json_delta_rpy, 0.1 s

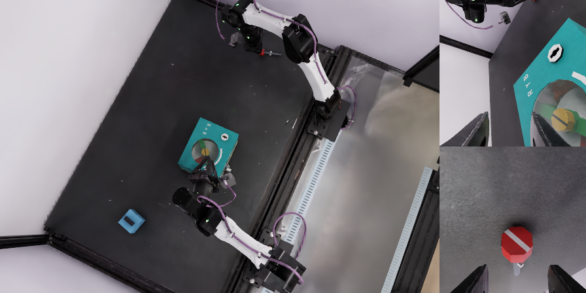R 348 -436 53, -37 -14 -92, 35 -94 0, 38. L 309 100 209, 24 -92 -30, -49 15 -86, 27. Camera 192 275 1369, 9 -20 -98, -90 -43 0

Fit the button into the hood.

{"right": {"position": {"x": -1.4, "y": -0.4, "z": -3.3}, "rotation": {"roll": 0.0, "pitch": 0.2, "yaw": 0.0}, "grip": 0.44}, "left": {"grip": 0.30}}
